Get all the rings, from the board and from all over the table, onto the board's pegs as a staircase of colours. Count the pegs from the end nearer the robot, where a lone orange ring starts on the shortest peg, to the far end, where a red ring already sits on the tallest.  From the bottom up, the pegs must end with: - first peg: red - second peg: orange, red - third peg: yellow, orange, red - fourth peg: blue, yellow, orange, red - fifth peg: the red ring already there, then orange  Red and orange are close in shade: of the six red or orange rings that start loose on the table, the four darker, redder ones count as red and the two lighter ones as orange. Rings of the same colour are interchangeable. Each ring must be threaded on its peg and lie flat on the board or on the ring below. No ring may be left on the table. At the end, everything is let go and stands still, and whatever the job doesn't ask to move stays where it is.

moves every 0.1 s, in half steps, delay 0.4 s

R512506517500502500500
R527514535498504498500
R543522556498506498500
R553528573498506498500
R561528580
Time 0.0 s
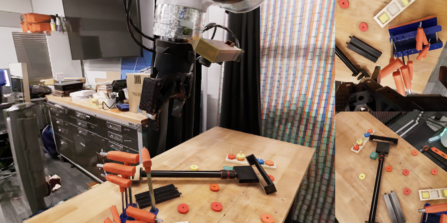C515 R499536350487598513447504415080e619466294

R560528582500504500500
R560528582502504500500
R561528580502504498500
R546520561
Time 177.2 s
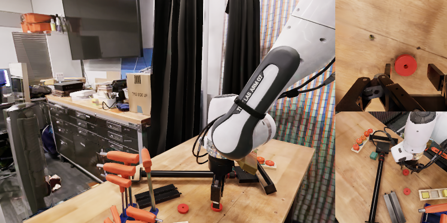C515 R539615387500600500461500408052e594468326

R498514504
R498508504
R498502504
hold
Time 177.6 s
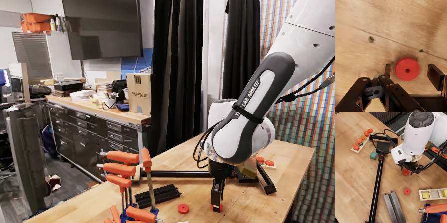C515 R539618387500600500462500408052e592469328

hold
hold
hold
hold
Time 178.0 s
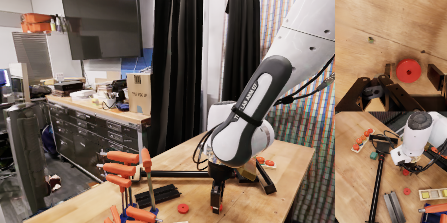C515 R539619387500600499462500408052e591469330

hold
R500500498500500500460
R500500498500500500460
R500500498500500500460
R500500498500500500460
R500502498500500500465
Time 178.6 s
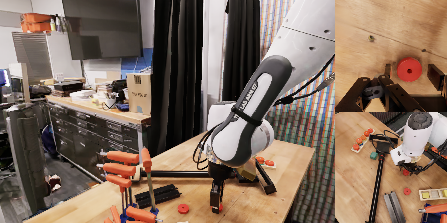C515 R539619388500600500461500408052e591469330

R500502498500500500465
R500502498500500500465
hold
hold
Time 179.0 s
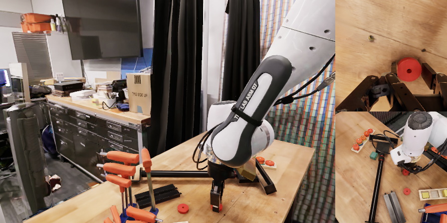C515 R539619388500600500461500408036e591469330

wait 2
R502480498
R502458498500502500490
R507418507500506500490
R515380511498510500490
R533360533498514500490
R549354553498516502490
R562384562498516502490
R566418567496514502490
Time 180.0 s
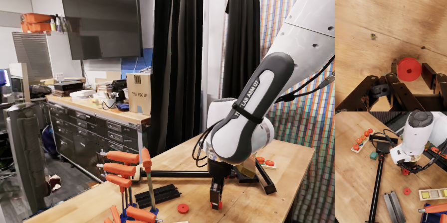C515 R539616389500600500460501408036e593468327

R566444565496510502490
R544466542494504499490
R544478546494504499490
R545484553494504499490
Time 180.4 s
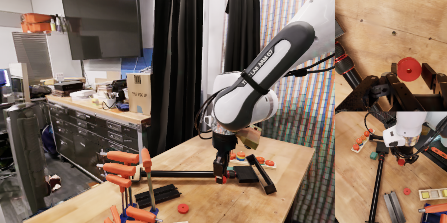C515 R545598397500600502452502412036e601465318

R554486568494506499490
R545490555494504499490
R547492559494504499490
R548494563494504499490
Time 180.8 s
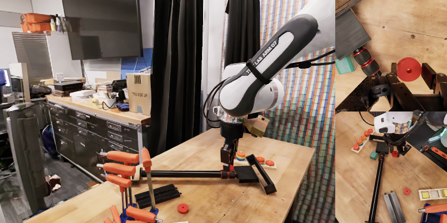C515 R552593404500600502447502415036e603465317

R555492572494506499490
R543492556494502499490
R545494559494502499490
R546494563494504499490
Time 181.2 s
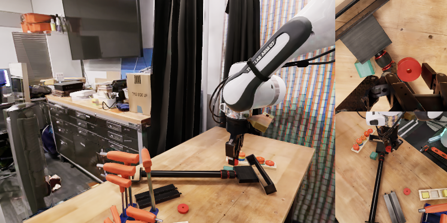C515 R560593414500600502442502418036e603465321

R553492571494506499490
R543492556494504499490
R544494561494504501490
R544494563494504501490
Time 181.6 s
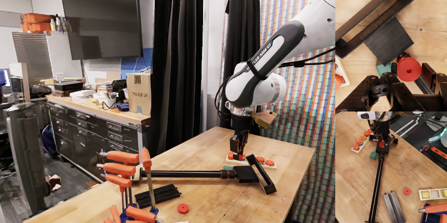C515 R566593422500600502439502421036e603466325

R551494573494506501490
R539494556494502501490
R539498558494502503490
R540500562494504503490
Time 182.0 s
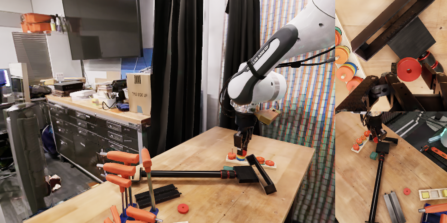C515 R574593432501600502434502425036e602468331

R547502571493506505490
R535500556493502505490
R537512558493502505490
R535520558493504505490
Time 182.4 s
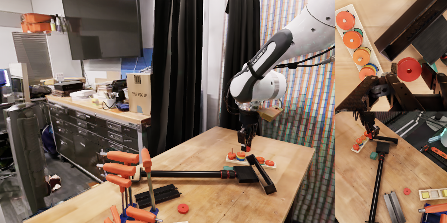C515 R581593440502600503431503427036e601470336

R534526560493504505490
R527522549493502505490
R518526538493502505490
R509528527495500506490
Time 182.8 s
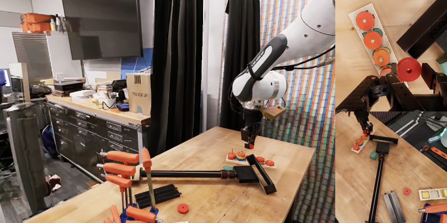C515 R588595449502600502428503431036e601473344

R504526520495500506490
R502524518497500506490
R502520518499500506490
R500512518499500506490
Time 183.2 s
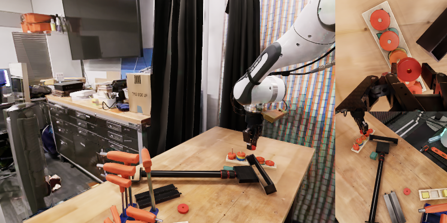C515 R593600456503600501425503434036e600477350

R499510514499498506490
R499508514499498506490
R497510512499498506490
R497512510499498508490
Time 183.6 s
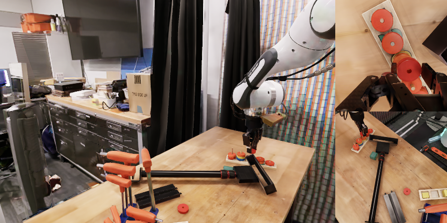C515 R594604457503600500424502435036e600479354

R497508510499498508490
R497502510499498506490
R497496512501496506490
R495494512501496506490
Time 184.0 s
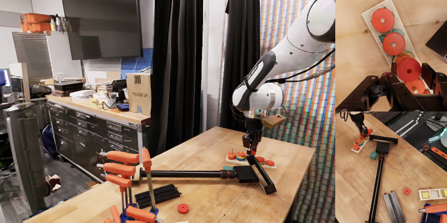C515 R594607457503600500424502435036e599480355

R495492510501496506490
R495494508499496506490
R497494506499496506490
R498496504
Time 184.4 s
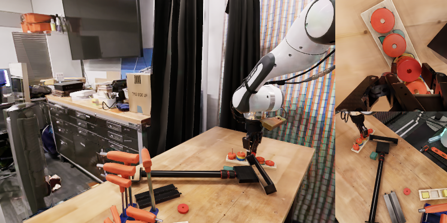C515 R595608457503600500424502435036e599481356

hold
hold
R496502496
R498500496
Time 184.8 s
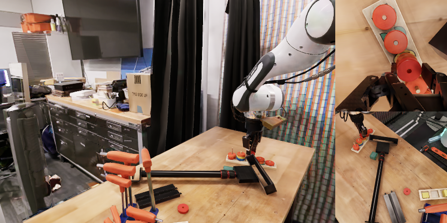C515 R594608458501600501425501434036e599481356

hold
hold
hold
hold
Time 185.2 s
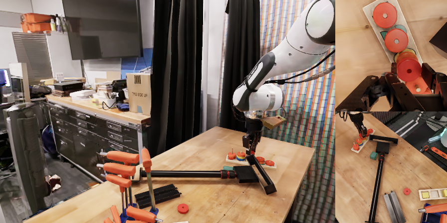C515 R594608459500600500425500434036e600481357

hold
hold
R500500500
R502502498
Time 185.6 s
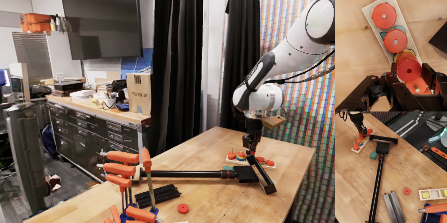C515 R594608458500600500425500434036e600481357

R502504498
R502504498
R502506498
R500506498
R500506500
R500506500
R500504500
R498504502
R500504502
R500504502
hold
R502502502
hold
R502502500
hold
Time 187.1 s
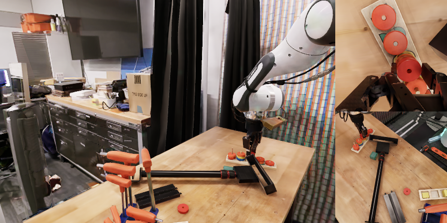C515 R594609458500600499425499434036e600482357

R500502500
hold
R498502500
R498502500
R498502500
hold
R500502500
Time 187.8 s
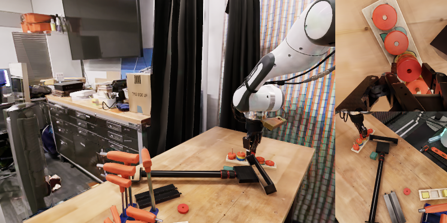C515 R595609458500600499425500434036e600482357

R502500498
R502500498
R502502498
R500504498
R500504498
R500506498
R500504498
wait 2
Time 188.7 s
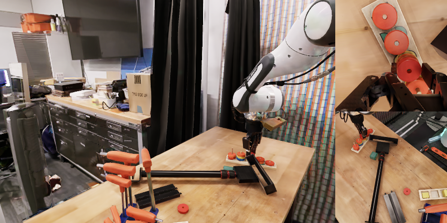C515 R594609459500600500425500434036e600482357

hold
hold
R500504500
R500506500
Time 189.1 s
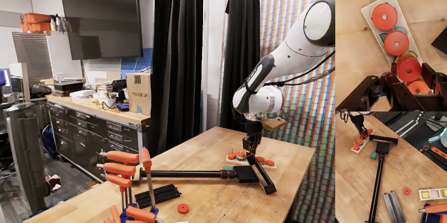C515 R594610458500600500425500434036e600482358

R500506500500500500517
R500504500500500500517
R500502500500500500517
R500500500500500500511
R498476500
R498452500
R474426477502496502500
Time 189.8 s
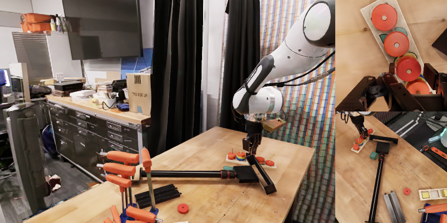C515 R594611458500600500425500434046e600482358

R452404453502492502500
R437416430500490502500
R430436413498488500500
R433456405498490500500
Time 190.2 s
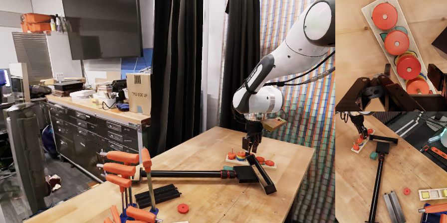C515 R594609459500600501425500434053e600481357

R457474424498494498500
R461482428498494496500
R458486432502494496500
R447488429504494498500
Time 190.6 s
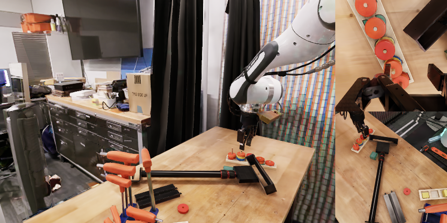C515 R585599455497600503428500430053e600476349

R459488442
R458488440504496498500
R456486435504496498500
R447488429504494498500
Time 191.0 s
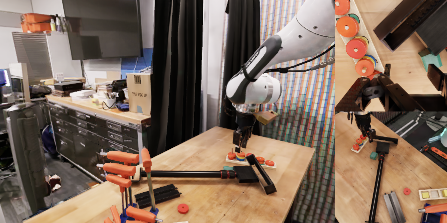C515 R576597444495600502433498426053e600472342

R459488442
R455488441504496498500
R454488439504494498500
R446488432504492500500
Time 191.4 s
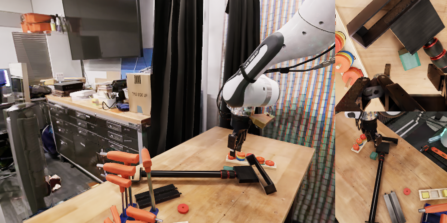C515 R567597436494600503436498423053e599470337

R459488446504496500500
R455488443504496500500
R451488441504496500500
R442488432504494502500
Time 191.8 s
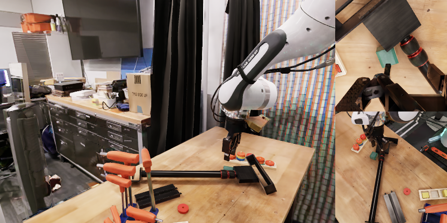C515 R559597428493600503440499420053e599469332

R455488445
R453488443504496502500
R449488441504496502500
R440488434504494504500
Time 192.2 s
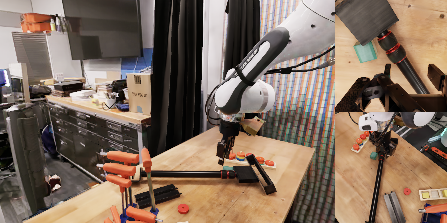C515 R551597420492600504445499417053e599467328

R453488445
R451490443502498504500
R449490441502496502500
R440490434502496504500
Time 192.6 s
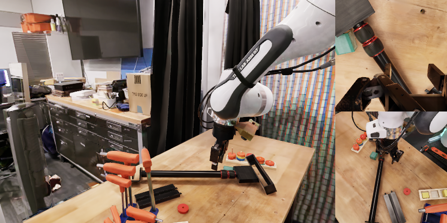C515 R544597413491599505449500414053e599467325

R453490447
R451494447502498502500
R449498445502498502500
R438502438502496502500
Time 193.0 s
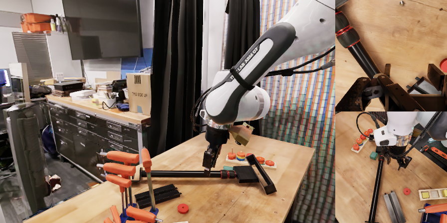C515 R534597404488599506454500411053e598466322

R453502449
R450516453502498502500
R452528457502498504500
R448538459
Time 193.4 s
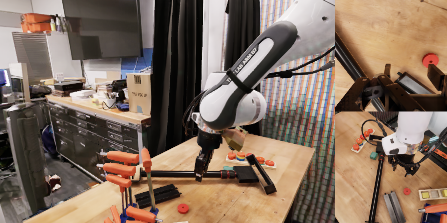C515 R526597396487599506458500409053e597466320

R457536466
R468540481500502502500
R478542494
R484542500
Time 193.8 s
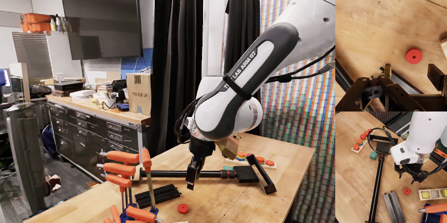C515 R518600389485599507461500408053e595466320

R486538501
R486532499
R486522499
R486518501
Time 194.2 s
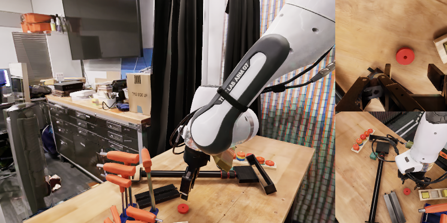C515 R514605386483598507462500407053e591468323

R486516503
R486516503
R484518502
R484514502
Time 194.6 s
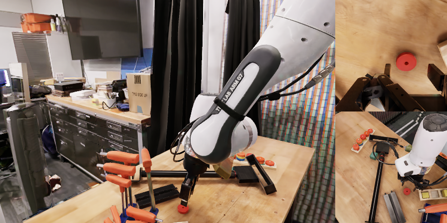C515 R514610386483598507462500408053e588469327

R483510504
R485504505
R487502505
R487500505
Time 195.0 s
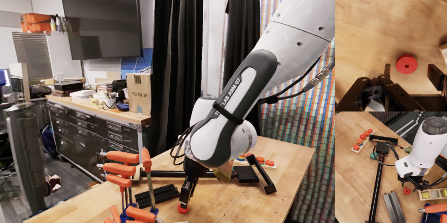C515 R514613385483598507462500408053e587470328

R488500503
R490500503
R496502504
R500502502
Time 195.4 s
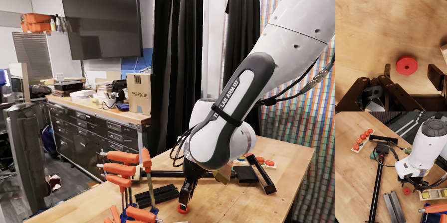C515 R513614385483598507462500408053e586470329

hold
hold
hold
hold
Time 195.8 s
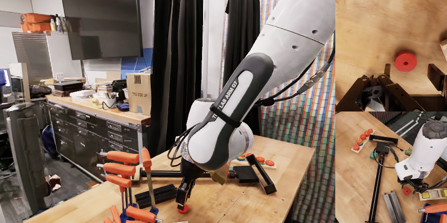C515 R511614386483598507461500408053e586471330

hold
hold
hold
hold
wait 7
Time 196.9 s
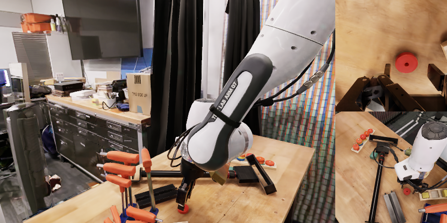C515 R512614386484598507461500408053e585471330

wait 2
R500506502
R498514502
R498520502
R496524502
R496528504
R491532505
R489532507
R487526507
R489520507
R489516507
R489512507
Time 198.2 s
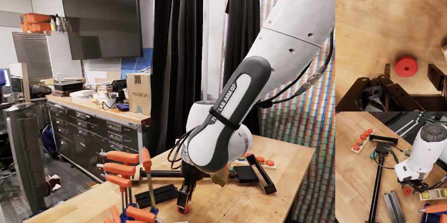C515 R512616385485599506461500408053e584471331

R489512507
R489512507
R493512505
R496510504
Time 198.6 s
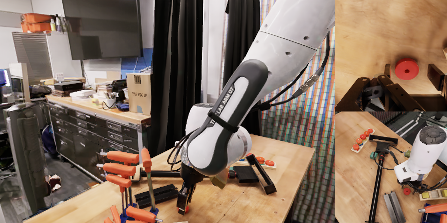C515 R512618385485599506461499408053e583472332

R498504504
hold
hold
hold
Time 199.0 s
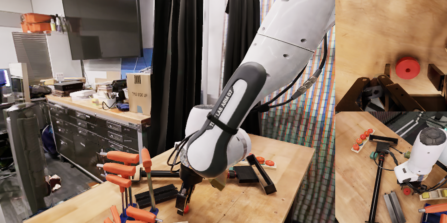C515 R511619386484598507461500408053e582473333

hold
hold
hold
hold
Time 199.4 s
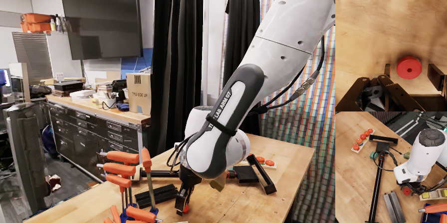C515 R511619386484598507461500408053e582473334

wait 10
R502500496
R502502496
R502502496498498498460
R502500496498498498460
R502500498500498498460
R500500500500500500460
R500500500500500500465
R500500500500500500465
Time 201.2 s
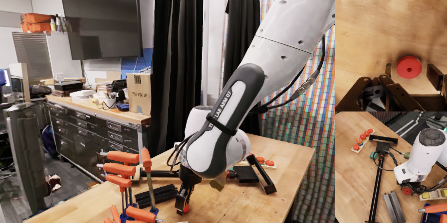C515 R511619386484598507461500408045e582473334

R500500500500500500465
hold
hold
hold
